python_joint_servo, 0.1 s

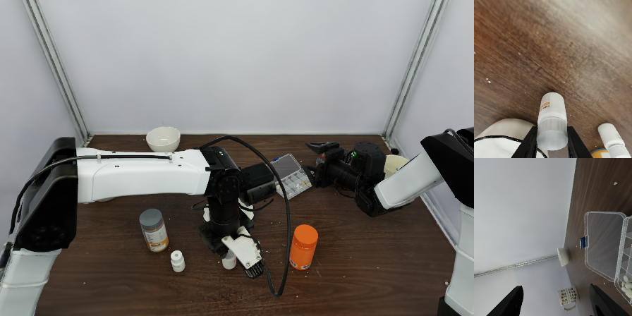R joints 17 111 44 58 -18 96, 458 -203 125, 80 58 -16, -21 2 -98, 67. L joints -64 123 104 -68 -2 79, 189 17 73, 4 -3 -100, -59 80 -5, 28. Camera -193 -8 648, 78 1 -63, 1 -100 0
right.servo_j([0.296, 1.930, 0.761, 1.008, -0.320, 1.670])
right.gripper.move(0.067)
left.servo_j([-1.125, 2.153, 1.818, -1.195, -0.026, 1.382])
left.gripper.move(0.028)

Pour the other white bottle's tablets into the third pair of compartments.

left.servo_j([-1.126, 2.191, 1.817, -1.203, -0.024, 1.381])
left.gripper.move(0.000)
